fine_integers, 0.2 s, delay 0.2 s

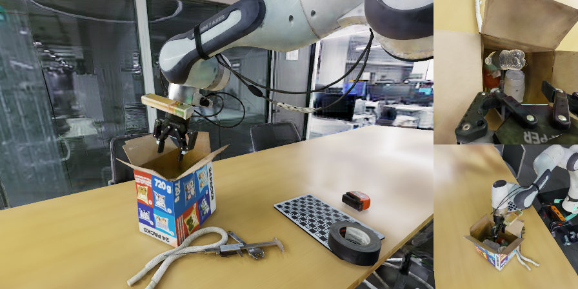R 697 317 265, 7 27 -96, 73 64 23, 72. Camera 55 429 489, 88 -37 -29, -40 -92 -2
69662,31697,26455,-12363,-28120,-4277,7154

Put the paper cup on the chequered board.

70133,31993,25376,-12678,-28040,-4263,7160
